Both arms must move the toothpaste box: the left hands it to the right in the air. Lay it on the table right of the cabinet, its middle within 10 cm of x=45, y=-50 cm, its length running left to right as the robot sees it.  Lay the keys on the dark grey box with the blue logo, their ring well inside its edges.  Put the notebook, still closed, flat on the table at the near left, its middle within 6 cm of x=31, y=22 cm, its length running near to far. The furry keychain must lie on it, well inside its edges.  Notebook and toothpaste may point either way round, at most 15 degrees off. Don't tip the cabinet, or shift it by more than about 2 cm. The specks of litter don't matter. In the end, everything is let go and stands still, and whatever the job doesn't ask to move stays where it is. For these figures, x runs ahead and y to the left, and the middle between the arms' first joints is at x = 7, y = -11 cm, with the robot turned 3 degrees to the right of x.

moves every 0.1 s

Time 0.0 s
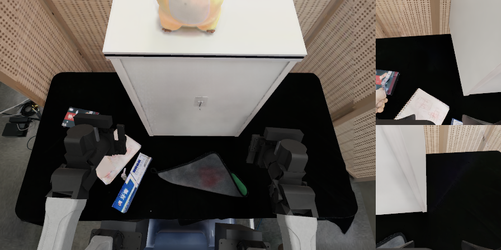C568 R568668298508566574599500490073 L444666306507562578600500492074

L500510489499502500500
L500520478497504500500
L501522477497504500500
L502527473495506501500
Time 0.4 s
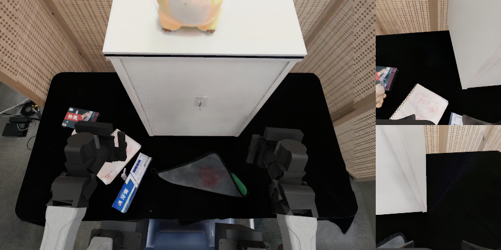C568 R568668298508566574599500490073 L444669301509563578599499489074

L501531472495507501500
L501537466494508501500
L500529474495506500500
L501527475496507500500
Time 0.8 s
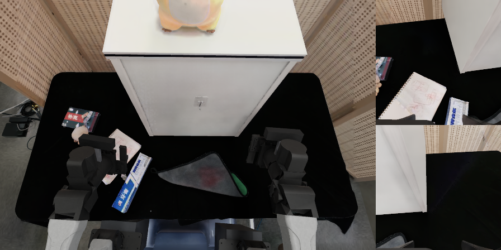C568 R568668298508566574599500490073 L444676292512565575599499484074

L502529473495508501500
L502537465494508501500
L502529473494507501500
L501530472494507501500
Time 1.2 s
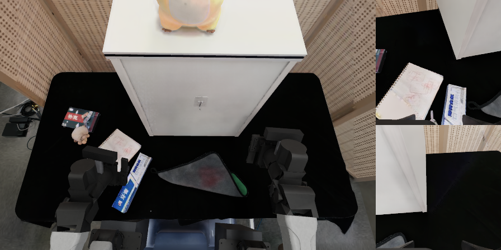C568 R568668298508566574599500490073 L444683284516567573598500479074

L501533470493507501500
L501541463492508501500
L501532470493507501500
L501531470492507501500
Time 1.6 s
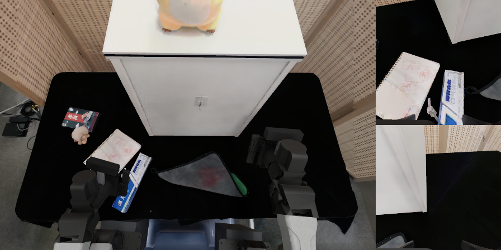C568 R568668298508566574599500490073 L444691276519568570597500474074

L502531471492507501500
L501534468492507501500
L501533468491506501500
L501525476492505500500
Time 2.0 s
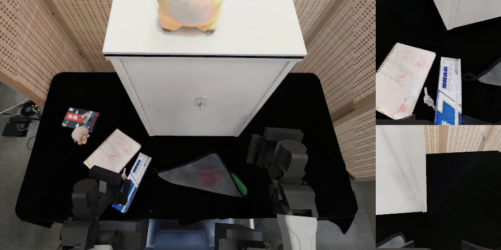C568 R568668298508566574599500490073 L444697269522570568595501469074

L502522479493505500500
L502521481493504500500
L502522480493504500500
L502520481493504500500
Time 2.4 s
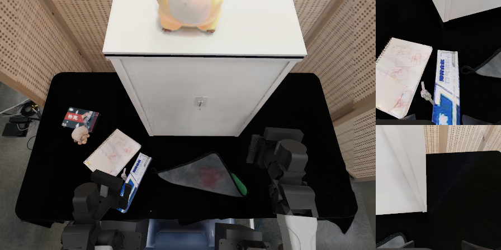C568 R568668298508566574599500490073 L444700266523571566594501466074

L502519483493503500500
L501519483493503500500
L501519483494503500500
L501519484493503500500
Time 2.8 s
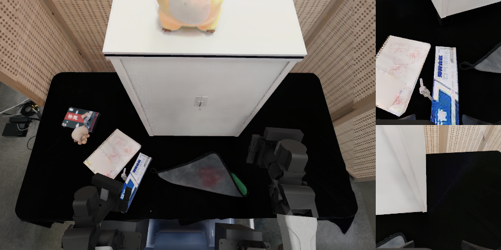C568 R568668298508566574599500490073 L444701264524571566594501465074

L502517486494502500500
L502514488494502500500
L502513490494502499500
L501512491494501499500
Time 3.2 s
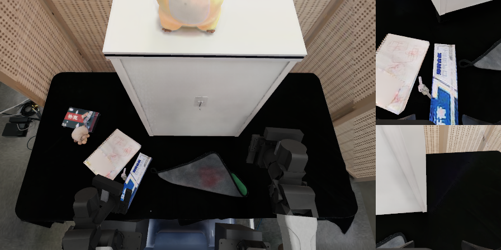C568 R568668298508566574599500490073 L444702263524571566593501464074

L502512491494501499500
L501512491494501500500
L501511491495501500500
L501508494496501500500
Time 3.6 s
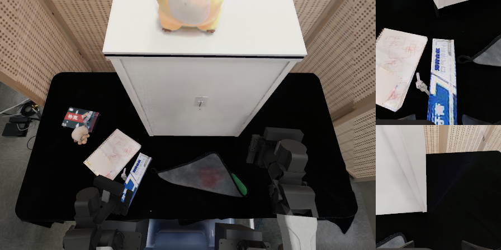C568 R568668298508566574599500490073 L444705261525574563593500464074

L501504497
hold
hold
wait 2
L504510504501502500500
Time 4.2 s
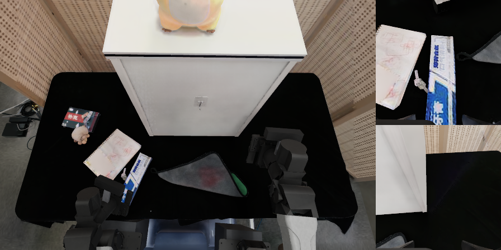C568 R568668298508566574599500490073 L444706260525575561593499463074

L508518506
L507518507501502500500
L504514509
L500509513504498500500
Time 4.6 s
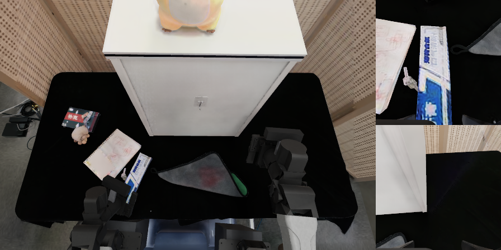C568 R568668298508566574599500490073 L446713259528577557591497459074

L499509513505498500500
L499506511504498500500
L499504511504498500500
L499503511505498500500
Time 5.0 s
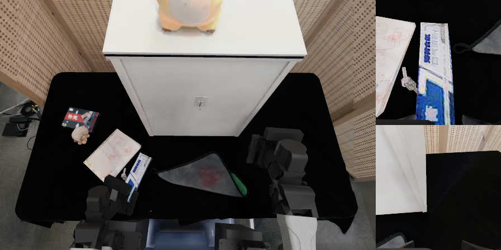C568 R568668298508566574599500490073 L446716260528577558591498459074

L499504510504498500500
L499505508504498500500
L500505508504498500500
L500504508504498500500
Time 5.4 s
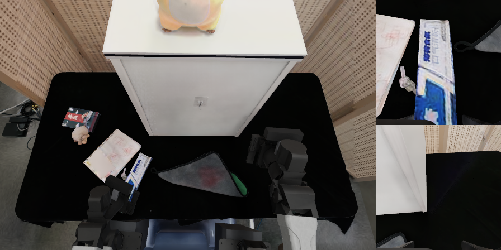C568 R568668298508566574599500490073 L447719261528576558591498459074

L499501508503498500500
L499498509503497500500
L498496508503497500500
L498496507503497501500
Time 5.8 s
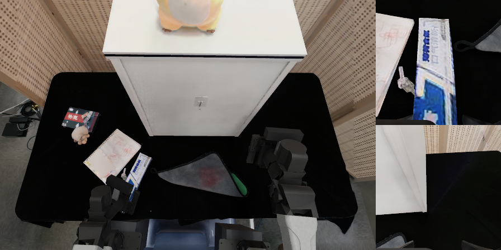C568 R568668298508566574599500490073 L447720261528576558591498459074

L498496507503498501500
L498496507503498501500
L499496506503498500500
L499497504
